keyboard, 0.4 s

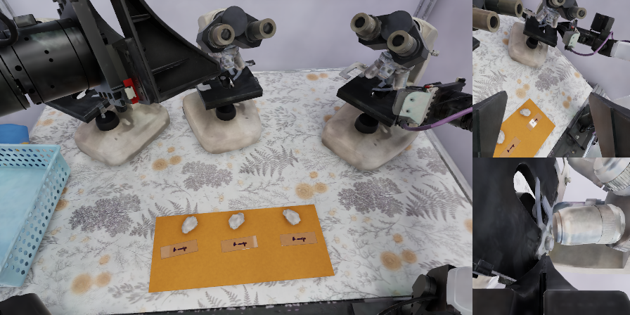R 371 381 476, -45 32 84, 3 -93 37, 0. L -58 173 261, 77 10 63, 59 -49 -64, 87. Camera 571, -1 79 61, 100 1 0

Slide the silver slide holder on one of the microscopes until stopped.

R> a3 w4
